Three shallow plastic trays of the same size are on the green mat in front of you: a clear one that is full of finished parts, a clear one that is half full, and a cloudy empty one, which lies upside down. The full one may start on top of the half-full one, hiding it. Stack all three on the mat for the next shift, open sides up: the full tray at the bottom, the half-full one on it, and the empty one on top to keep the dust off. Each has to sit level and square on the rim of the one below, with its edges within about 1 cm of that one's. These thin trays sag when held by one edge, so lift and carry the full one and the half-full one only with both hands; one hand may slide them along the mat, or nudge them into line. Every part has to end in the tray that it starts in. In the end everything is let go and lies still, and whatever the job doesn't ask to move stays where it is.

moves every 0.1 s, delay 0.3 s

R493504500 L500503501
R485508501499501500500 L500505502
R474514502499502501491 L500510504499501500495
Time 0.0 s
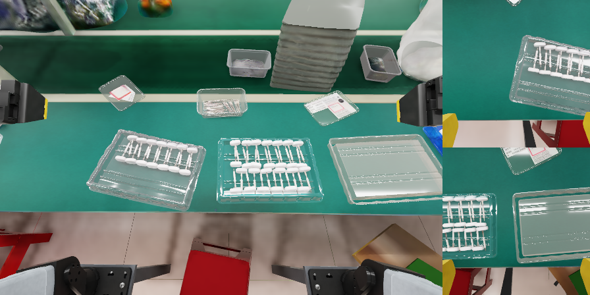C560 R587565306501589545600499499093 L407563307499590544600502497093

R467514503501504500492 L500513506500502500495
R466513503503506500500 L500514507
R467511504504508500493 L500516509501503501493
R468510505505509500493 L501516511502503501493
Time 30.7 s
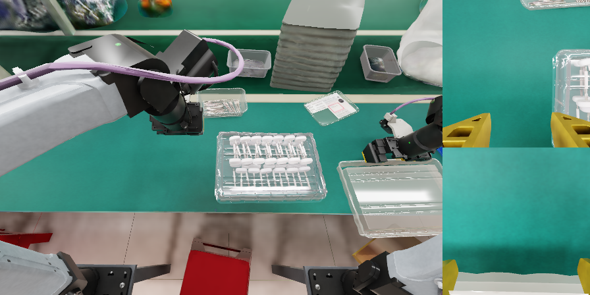C560 R623637320499599512600500506089 L476592320500591541600501498042

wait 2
R499493503
R499486505
R499474505502501502500
R500463506503503502500
R500465497507508506500
R499472487509512510500
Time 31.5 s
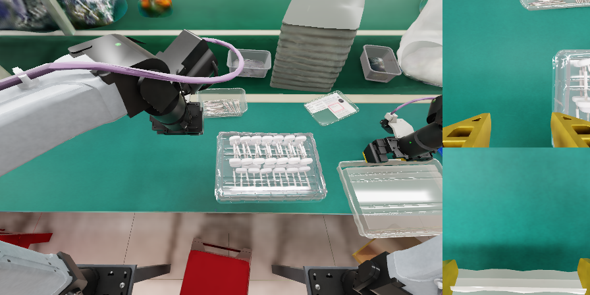C560 R623635320499599511600501506089 L476592320500591541600501498042

R498483475510516515500
R495493469510518519500
R491497469511518520500
R491495473513517520500
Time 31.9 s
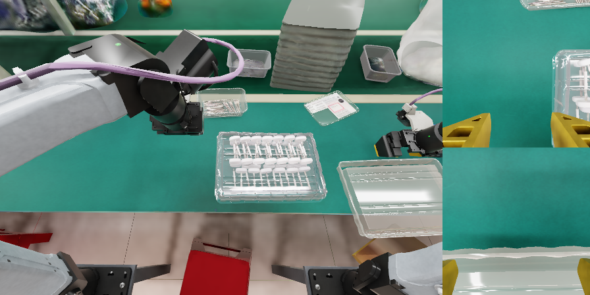C560 R625625317497598519600504497089 L476592320500591541600501498042

R492492477515517519495
R494490479516517518495
R495490480516517518495
R495490480516517518500
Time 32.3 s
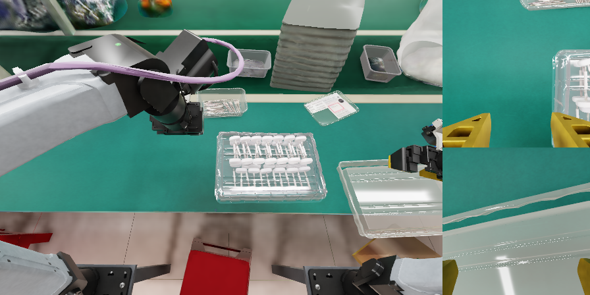C560 R625623304486595529595521478087 L476592320500591541600501498042

R494490480517516518500
R493490478517516519500
R492489477517516519495
R492488477517515519495
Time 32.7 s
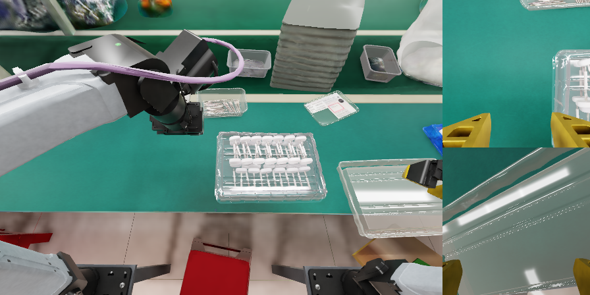C560 R627621294481588544585537463082 L476592320500591541600501498042

R491488478517514519495
R491487478518514518500
R490487478518514518500
R490487477518514518500
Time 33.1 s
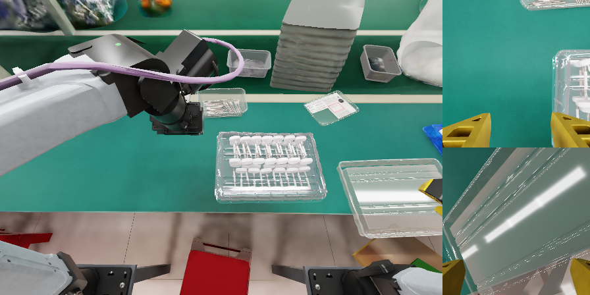C560 R628619284478579558568555451076 L476592320500591541600501498042

R490487478519514518500
R491489478519514519500
R490499481519514520495
R491507485519514520495
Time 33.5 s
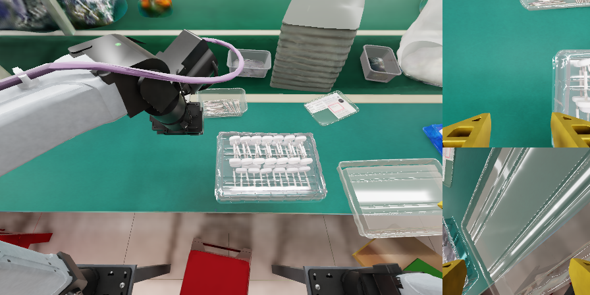C560 R629615273482568571551568447075 L476592320500591541600501498042

R491518490519515520500
R494525494519515518500
R496518499515511513500
R501518503513510508500
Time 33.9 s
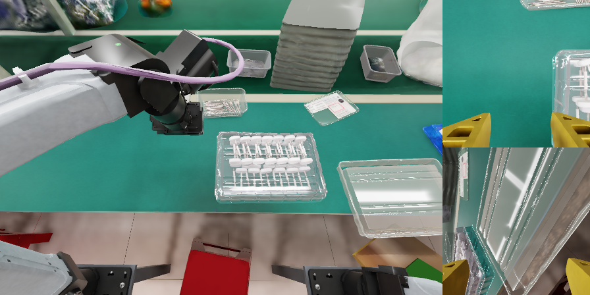C560 R629618265484556581529581450071 L476592320500591541600501498042

R505518505511510504500
R505521505511510505500
R505521505510510506500
R506517504509509505500
